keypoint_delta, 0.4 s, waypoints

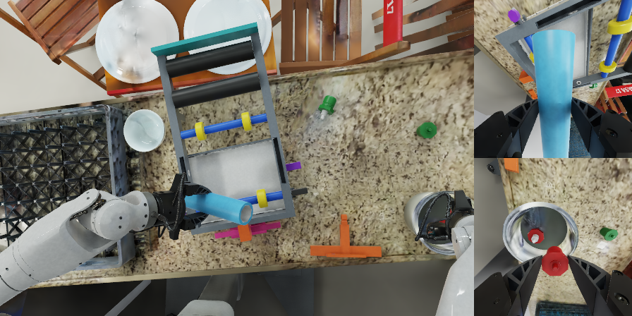R 428 910 -138, 25 97 6, -20 -1 98, 44. L -174 859 -109, 60 80 0, 12 -8 99, 52. Camera 1101, -12 99 0, 99 12 0

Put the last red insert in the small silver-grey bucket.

R503526497492499541509501455 L500500500495504459505497541
